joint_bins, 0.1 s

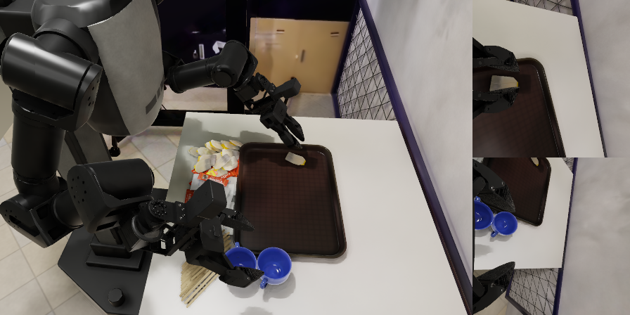R joints 19 -8 -28 -153 19 71 61, 372 -339 234, 77 22 -60, 27 -96 0, 92. L joints 2 1 -12 -123 -6 73 -3, 476 139 76, 68 -11 -72, -22 -97 -6, 30. Camera 360 -681 886, -7 67 -74, 99 11 0

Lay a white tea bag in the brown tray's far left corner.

128 128 128 128 128 128 128 255 120 130 127 133 129 140 122 135
